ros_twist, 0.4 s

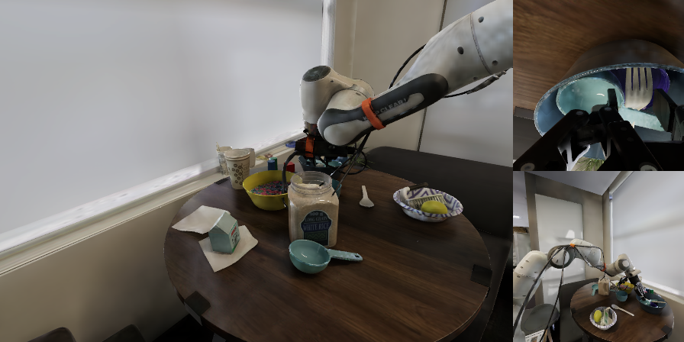R 749 -94 60, 21 -43 -88, 89 46 -1, 39. Camera 293 622 393, 68 -62 -38, -70 -71 -8

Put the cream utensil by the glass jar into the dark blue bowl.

twist: {linear: {x: -0.003, y: 0.002, z: 0.008}, angular: {x: 0.01, y: 0.00, z: 0.00}}
gripper: {position: 0.039}
